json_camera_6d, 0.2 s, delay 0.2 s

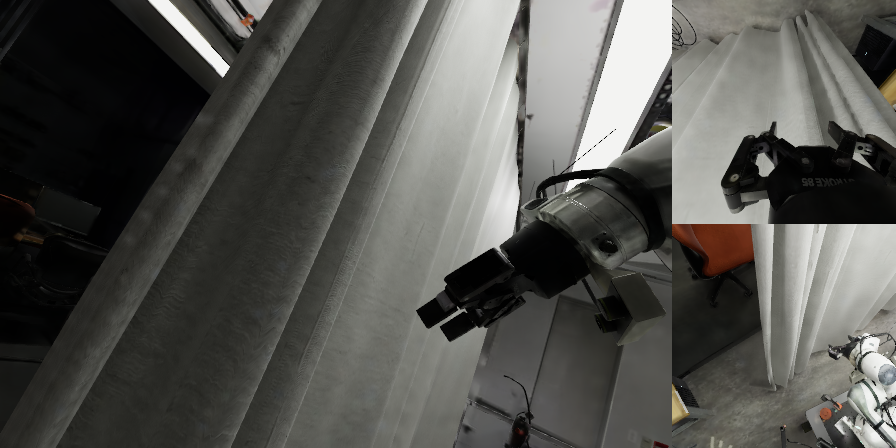R 114 122 389, -78 60 19, -51 -42 -75, 88. Camera 462, 39 -90 20
{"arm": {"position": [0.114, 0.122, 0.389], "rotation": [0.368, 0.685, -0.629, -0.508, -0.418, -0.753], "gripper": 0.088}}

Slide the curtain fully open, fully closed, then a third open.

{"arm": {"position": [0.067, 0.019, 0.306], "rotation": [0.110, 0.868, -0.485, -0.448, -0.392, -0.803], "gripper": 0.088}}
